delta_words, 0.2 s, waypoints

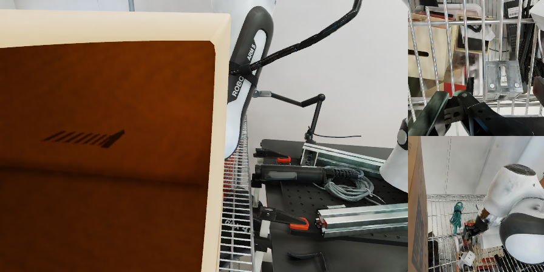R -110 463 423, 1 100 -2, -13 -2 -99, 73. Camera 482, 0 45 89, 100 0 0

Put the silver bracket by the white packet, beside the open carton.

R left 4 down 7 away 1 tipaway 1 close 4
